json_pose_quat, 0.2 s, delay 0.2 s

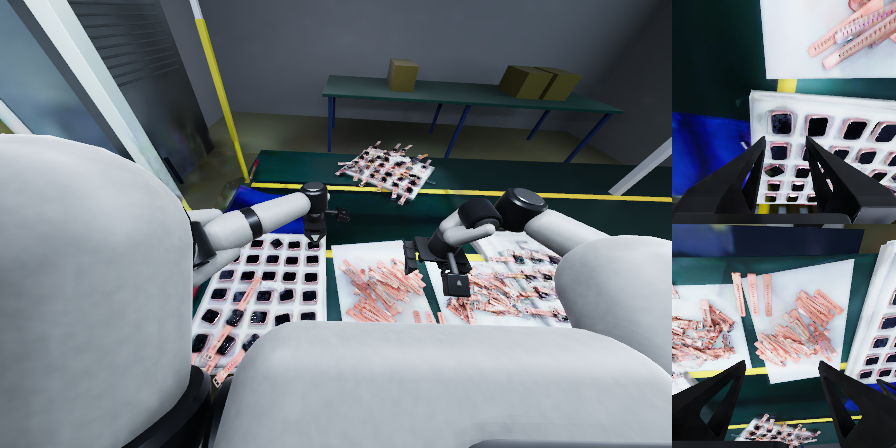R 348 -177 192, -2 5 -100, 2 100 5, 89. L 536 112 99, 0 0 -100, -99 -14 0, 49. Base. Camera 60 56 641, 70 -2 -71, 1 -100 4
{"right": {"position": [0.348, -0.177, 0.192], "rotation": [0.010, -0.011, -1.000, -0.025], "gripper": 0.089}, "left": {"position": [0.536, 0.112, 0.099], "rotation": [0.002, 0.756, -0.655, -0.001], "gripper": 0.049}, "base": [0.000, 0.000, 0.000]}

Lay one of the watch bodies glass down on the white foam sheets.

{"left": {"position": [0.538, 0.115, 0.090], "rotation": [-0.002, 0.761, -0.649, -0.001], "gripper": 0.050}}
